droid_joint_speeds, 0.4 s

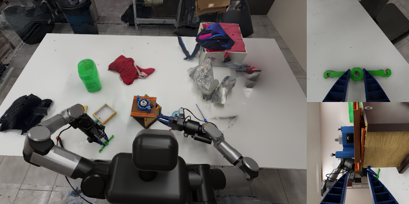R joints -19 -67 27 -116 22 -34 82, 359 -39 132, 29 96 0, 0 0 -100, 35. L joints 49 123 32 -103 -31 -71 34, 235 288 21, -30 -51 -81, -86 51 0, 23. Camera -130 -32 1051, 55 3 -83, 5 -100 0

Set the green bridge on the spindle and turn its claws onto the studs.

[0.00, 0.00, 0.00, 0.00, 0.00, 0.00, 0.00, 0.65, -0.59, -0.24, 0.15, -0.06, -0.10, -0.41, -0.74, 1.00]
